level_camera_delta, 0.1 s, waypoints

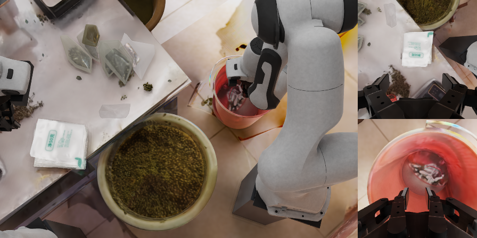R 243 1349 578, 0 100 1, -2 -1 100, 29. L -382 885 330, 2 100 -1, -4 -1 -100, 85. Camera 1648, 0 95 32, 100 0 0

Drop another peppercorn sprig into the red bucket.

R396401410499501500501 L500500500501500500500
